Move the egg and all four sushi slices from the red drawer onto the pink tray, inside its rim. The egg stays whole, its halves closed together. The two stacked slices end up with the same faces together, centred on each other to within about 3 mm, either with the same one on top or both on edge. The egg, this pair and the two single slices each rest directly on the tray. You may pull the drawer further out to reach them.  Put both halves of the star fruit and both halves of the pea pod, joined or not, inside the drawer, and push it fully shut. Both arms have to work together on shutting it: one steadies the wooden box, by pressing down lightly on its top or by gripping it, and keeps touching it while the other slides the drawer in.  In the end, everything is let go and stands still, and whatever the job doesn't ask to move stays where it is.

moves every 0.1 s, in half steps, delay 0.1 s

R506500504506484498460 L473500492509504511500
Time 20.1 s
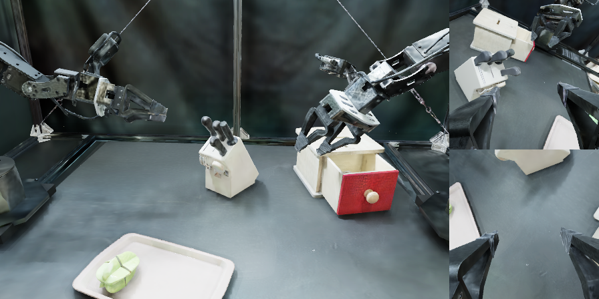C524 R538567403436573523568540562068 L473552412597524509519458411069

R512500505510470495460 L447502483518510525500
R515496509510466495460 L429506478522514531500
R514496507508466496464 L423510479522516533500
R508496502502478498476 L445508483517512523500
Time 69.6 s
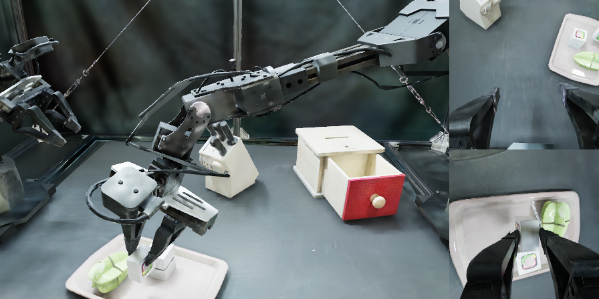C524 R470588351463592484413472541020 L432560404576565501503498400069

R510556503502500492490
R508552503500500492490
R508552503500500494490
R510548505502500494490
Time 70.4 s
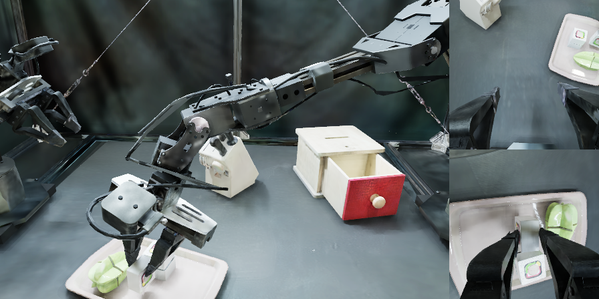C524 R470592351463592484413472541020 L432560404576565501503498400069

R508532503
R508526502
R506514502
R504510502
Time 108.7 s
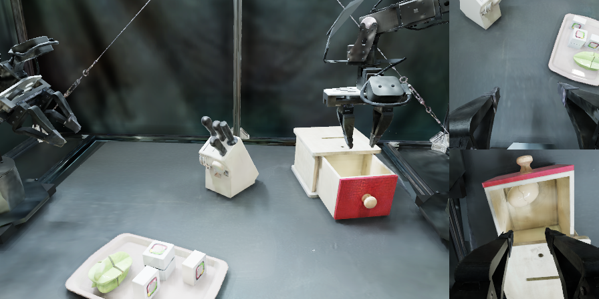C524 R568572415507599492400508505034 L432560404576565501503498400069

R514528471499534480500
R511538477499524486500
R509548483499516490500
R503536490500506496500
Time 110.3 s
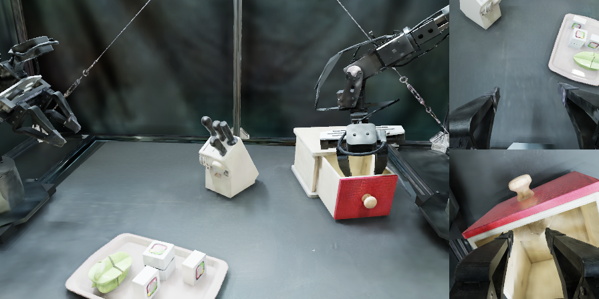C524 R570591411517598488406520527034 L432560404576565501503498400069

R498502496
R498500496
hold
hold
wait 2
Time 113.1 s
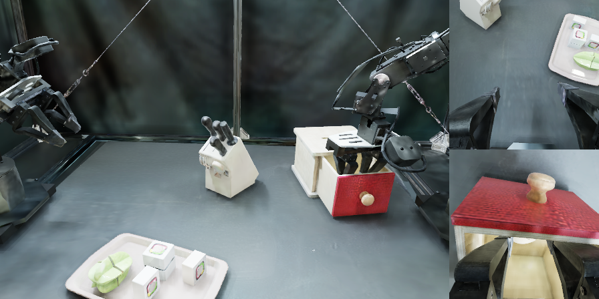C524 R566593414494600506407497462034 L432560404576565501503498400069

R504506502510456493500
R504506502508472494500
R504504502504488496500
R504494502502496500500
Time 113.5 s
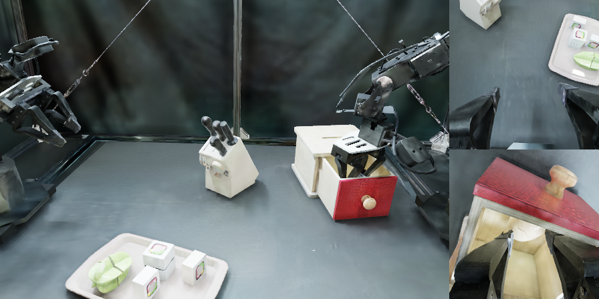C524 R566593415494599510417501444034 L432560404576565501503498400069

R506484500502498502500
R506482502496508498500
R504486502490520493500
R500486504485528491500
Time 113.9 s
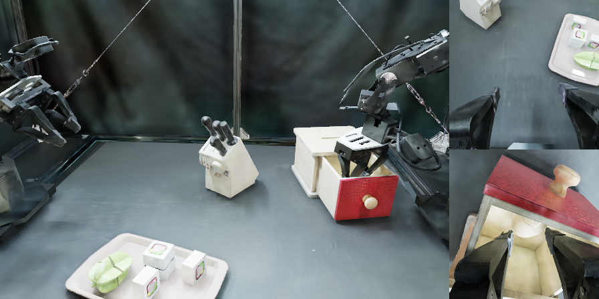C524 R567591414495599509417500445034 L432560404576565501503498400069

R500484508485532491500
R499484510484532493500
R499486510484532493500
R497484512484534493510
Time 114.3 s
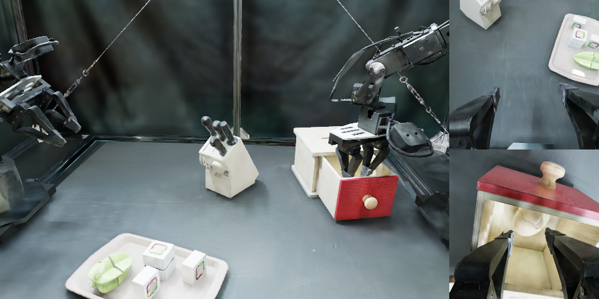C524 R567589414501600499409500459034 L432560404576565501503498400069

R495484512484536495510
R495482514484536497506
R495482514484536497500
R497488510490524499500
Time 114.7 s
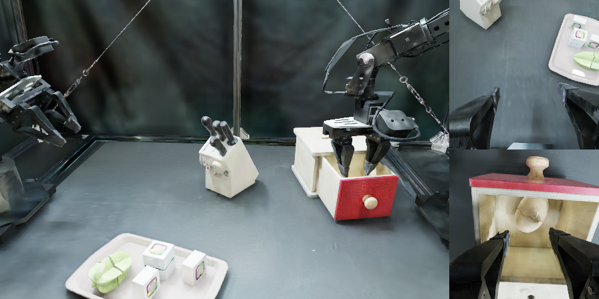C524 R567586415502599489402500478043 L432560404576565501503498400069

R497492508494512498500
R495496508
R495498508
R495498508
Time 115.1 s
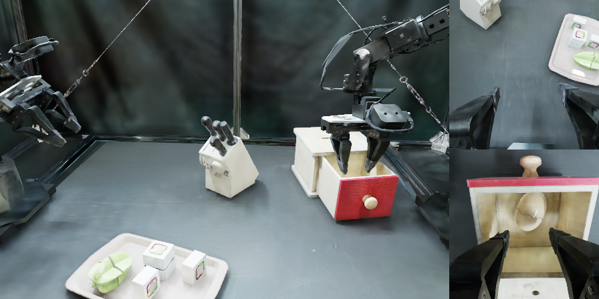C524 R567585415503599485401500485043 L432560404576565501503498400069

R497496508
R498498506
R500500504
hold
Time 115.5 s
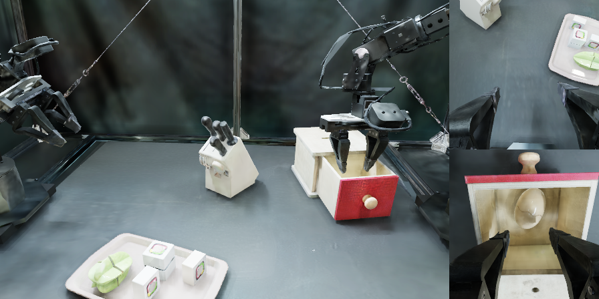C524 R567585416502599485401500486043 L432560404576565501503498400069

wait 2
R500504498508504503500
R500512492516504505500
R503518486520502507500
R505520480522500505500
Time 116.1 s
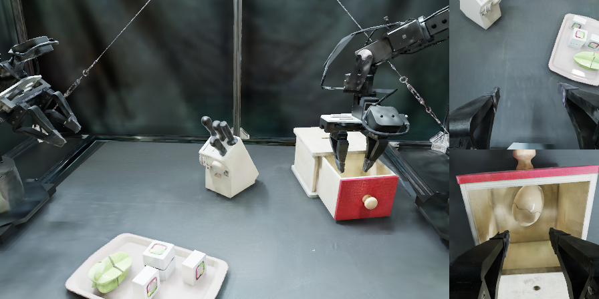C524 R566586416499600491400499490043 L432560404576565501503498400069

R507520482522500505500
R507520482522500505500
R505526488512498501500
R505530492504496496500
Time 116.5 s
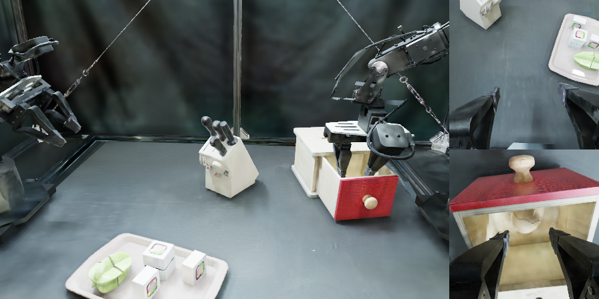C524 R566589414496600503400497493043 L432560404576565501503498400069

R508530496500496494500
R508522496498498494500
R508520494498498494500
R508520494498498494500
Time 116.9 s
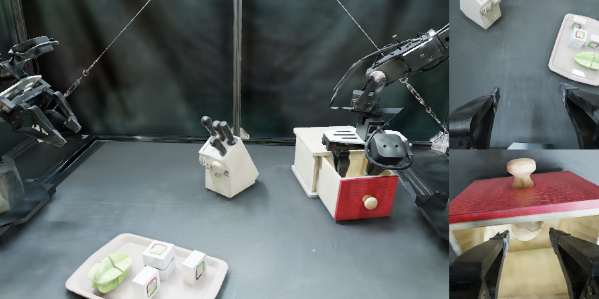C524 R566592414498600504400498493043 L432560404576565501503498400069

R508518496
R506518496
R508520496498498496500
R510518495
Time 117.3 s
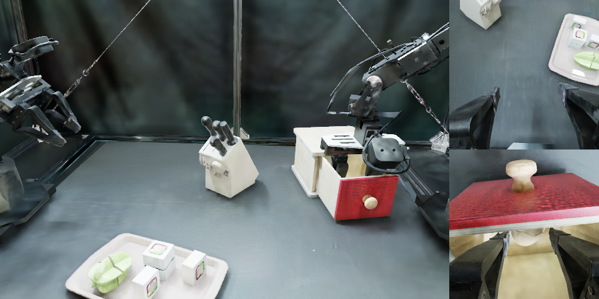C524 R566595414499600503400500493043 L432560404576565501503498400069

R508512496
R508508496
R508506494
R508506496
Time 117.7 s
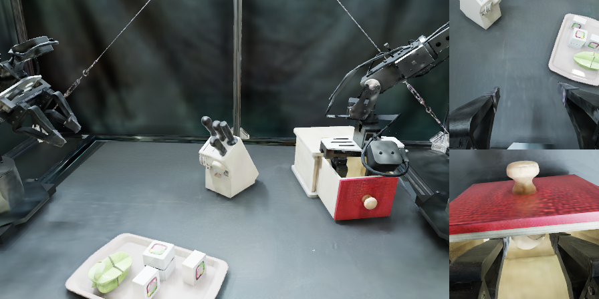C524 R566596414500600503400500493043 L432560404576565501503498400069

R508506496
R506504496
R506504496
hold
hold
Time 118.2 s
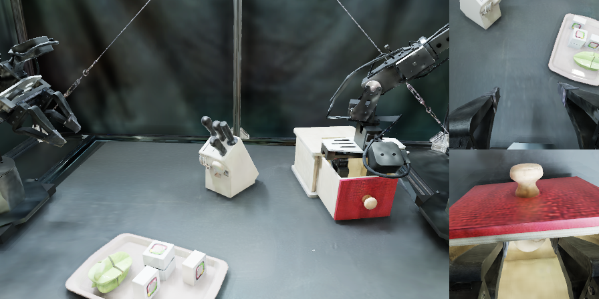C524 R567596413500600502400500493043 L432560404576565501503498400069

hold
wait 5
R500500500500500498488
R500500500500500498488
R498500502500500500493
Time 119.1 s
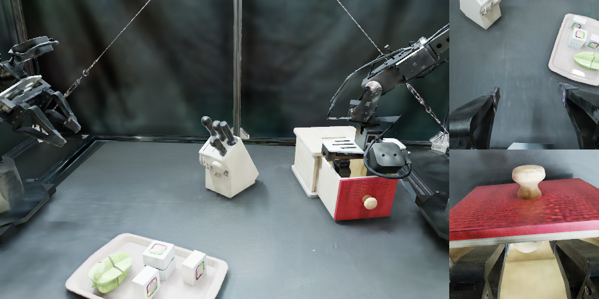C524 R567597413501600502400501492039 L432560404576565501503498400069

R498500502500500500493
R498500502500500500493
hold
R498500500500500500504
hold
R498498500500500500490
hold
R498500500500500500504
hold
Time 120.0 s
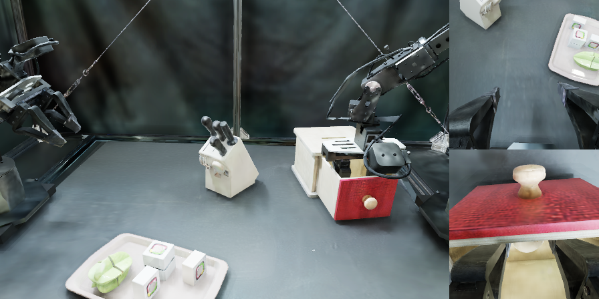C524 R567597413502600502400502492038 L432560404576565501503498400069

R498480502502500506500
R498460504504500508500
R498426506502500504500
R498404506500500498500
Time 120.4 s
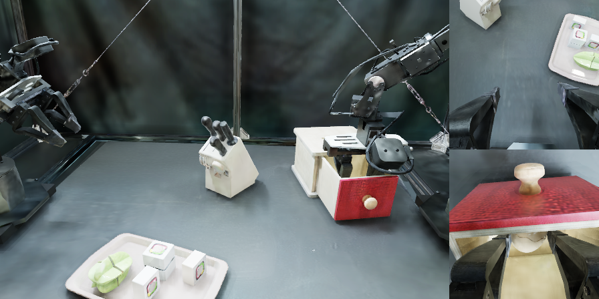C524 R567593413500600503400500492038 L432560404576565501503498400069

R488388503498500496500
R482382501
R458412499498504500500
R434446496500508504500
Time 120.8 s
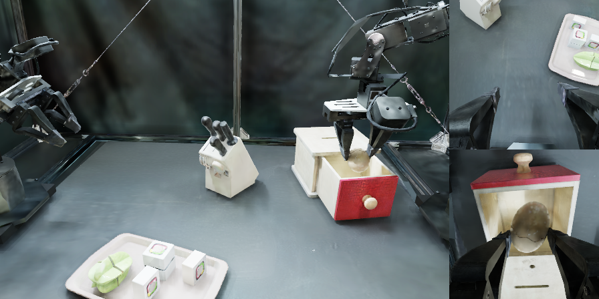C524 R565575414502600502400502492038 L432560404576565501503498400069

R420468495500510506500
R417482487500510508500
R417490481500512508500
R414496477501512510500
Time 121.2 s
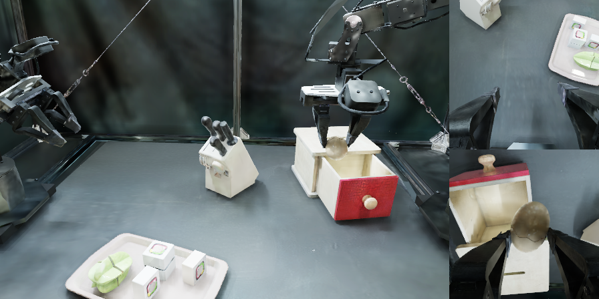C524 R553570412500600502400500499038 L432560404576565501503498400069

R441496484500506508500
R448496469500506508500
R447496455500510508500
R438498440501508510500
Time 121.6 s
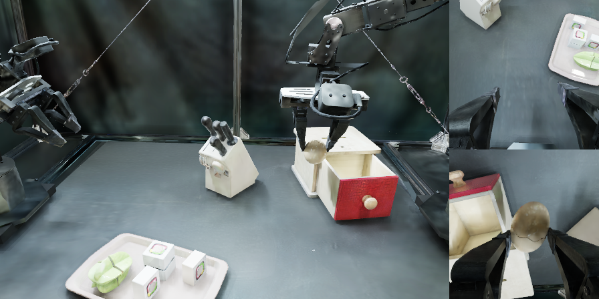C524 R542571408498600502400498505038 L432560404576565501503498400069

R455496457500504508500
R455494457500506508500
R451496451502508508500
R440496438503508510500
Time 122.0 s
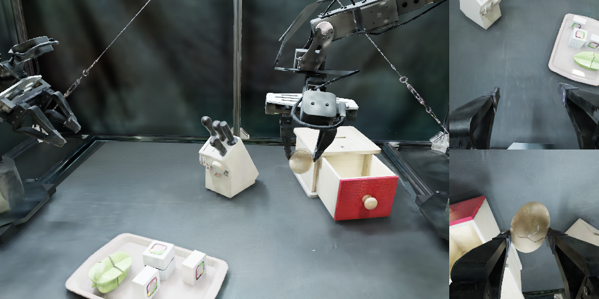C524 R534572400495600502401495511038 L432560404576565501503498400069

R457496453500504508500
R457494455500506508500
R449494451501510510500
R440494440501508510500
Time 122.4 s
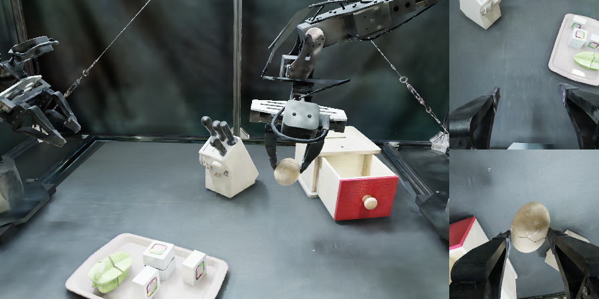C524 R527573391493600503402492516038 L432560404576565501503498400069

R455494453500504508500
R455492455501506510500
R449492449501508510500
R440492438501508512500
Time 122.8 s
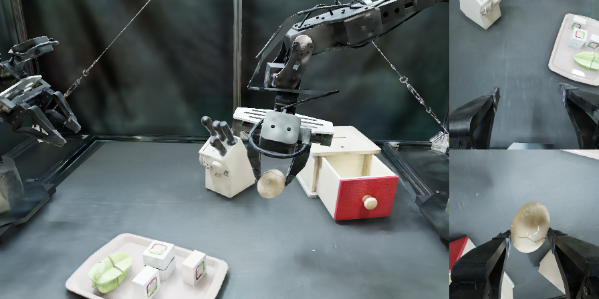C524 R519574382490599504403490520038 L432560404576565501503498400069

R455490453499506510500
R453488453499506510500
R447488449499508510500
R440490438501508510500
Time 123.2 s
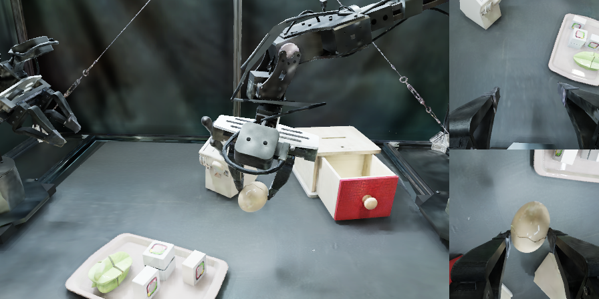C524 R511575374488599505404487525038 L432560404576565501503498400069

R457488451501506510500
R457486451501506510500
R449484447499508510500
R440486436499508510500
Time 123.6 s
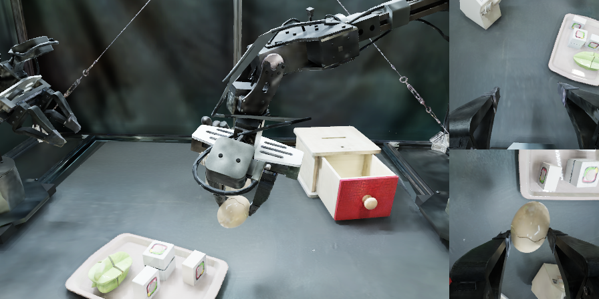C524 R504577365486599507406484530038 L432560404576565501503498400069

R457484453499506510500
R457488453501506510500
R451490451499508512500
R449492445499508512500
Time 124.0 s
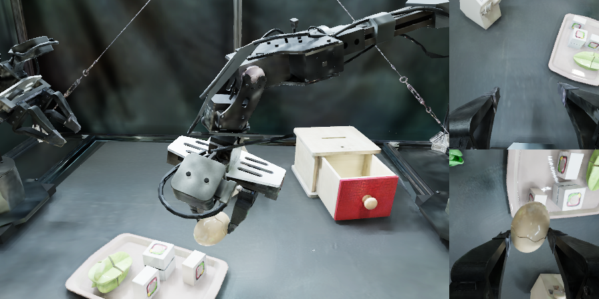C524 R496578357483598508408482534038 L432560404576565501503498400069

R457486453499506510500
R468494470498504508500
R477502485498502508500
R481504491498502508500
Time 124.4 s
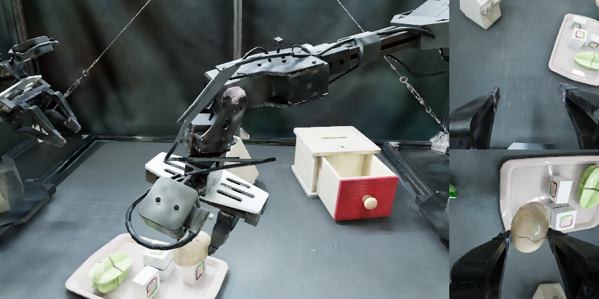C524 R490582350482598509409480537038 L432560404576565501503498400069

R481498491497500508500
R485494491498500506500
R485490491496500506500
R485488491497500508500
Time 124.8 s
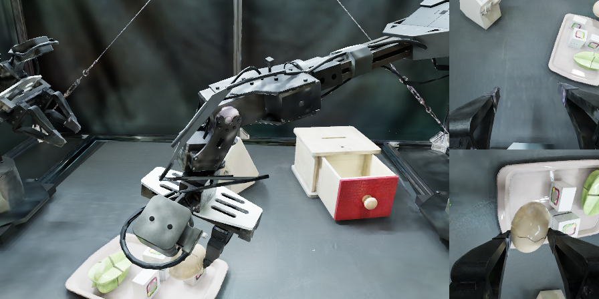C524 R489586350482598509410480538038 L432560404576565501503498400069

R485486491497500508500
R485488491498500506500
R488486493498500506500
R490478493498500508500
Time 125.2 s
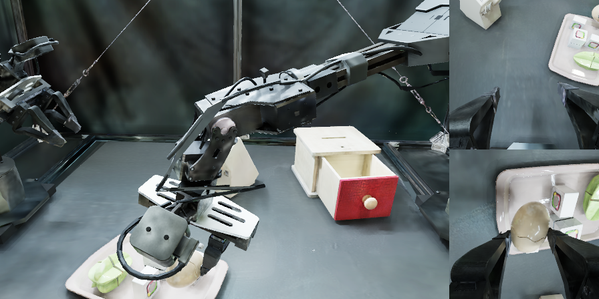C524 R488589349482598509409480538038 L432560404576565501503498400069

R492472493497500508500
R492472493497500508500
R494474494496500506500
R494472494498500506500
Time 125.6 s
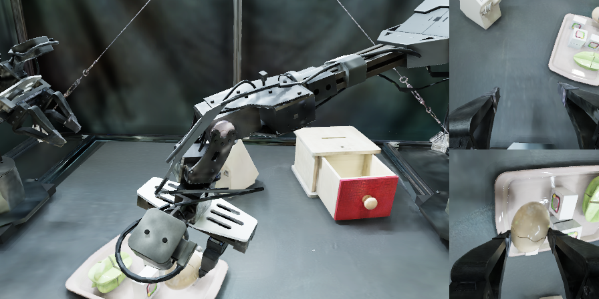C524 R487590349481598509410479538038 L432560404576565501503498400069

R494474496
R496474496
R494476496
R496486498
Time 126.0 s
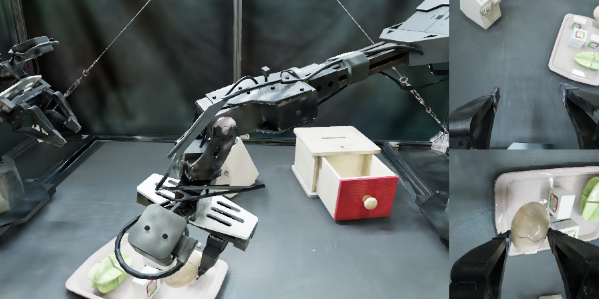C524 R487588349480598509410478538038 L432560404576565501503498400069

R498492500
R498496500
hold
hold
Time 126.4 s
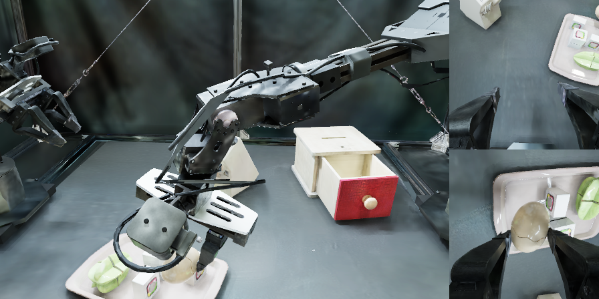C524 R487586348479597508410477538038 L432560404576565501503498400069

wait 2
R498520502
R496536502
R496536504
R502548508
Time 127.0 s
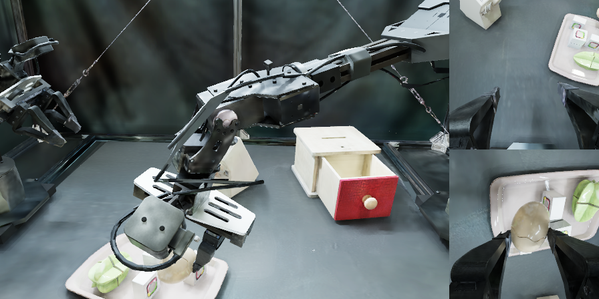C524 R485586348477597507411476538038 L432560404576565501503498400069

R505556510502502494500
R505558512502502494500
R505552514502500494500
R505548514502502494500
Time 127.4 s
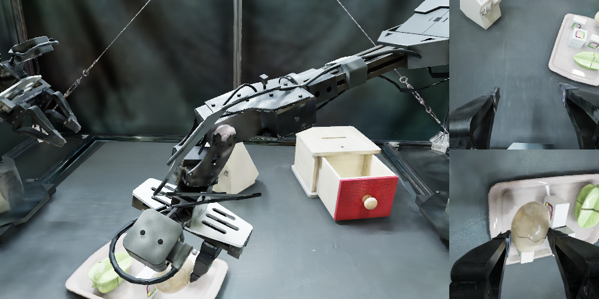C524 R484590347476597507411475538038 L432560404576565501503498400069

R507546512502500494500
R505542514504502494500
R507544514504502494500
R505542514502502494500
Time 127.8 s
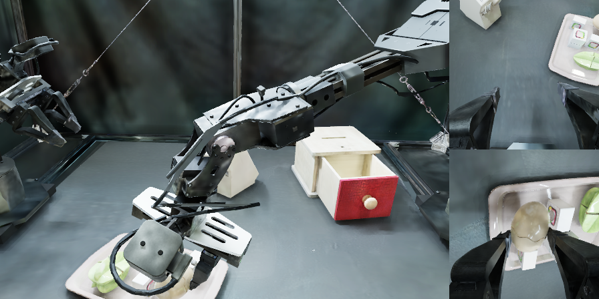C524 R484593347476597507411475537038 L432560404576565501503498400069

R507540512502502494500
R509536513502502494500
R509532513502502494500
R507530514502502494514
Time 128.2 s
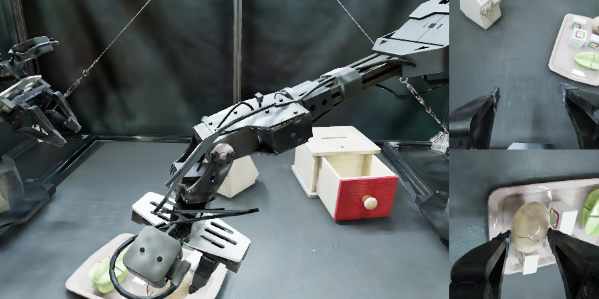C524 R484595347476597507411475537038 L432560404576565501503498400069

R509530513502502494513
R507528514502502494508
R507522512
R505514510
